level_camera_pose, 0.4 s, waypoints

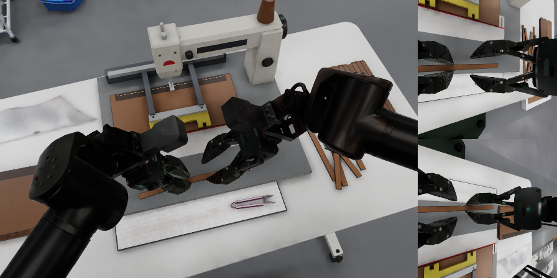R -2 715 305, -67 73 -15, -23 -1 97, 36. L -50 737 291, 52 84 12, 23 0 -97, 14. Camera 834, 0 88 47, 100 0 0
R500679326433573485477499597036 L488684323552584512523500403014

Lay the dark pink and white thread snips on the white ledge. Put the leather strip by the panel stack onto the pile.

R497683325434573484477500597030 L487684323552584513523500403008
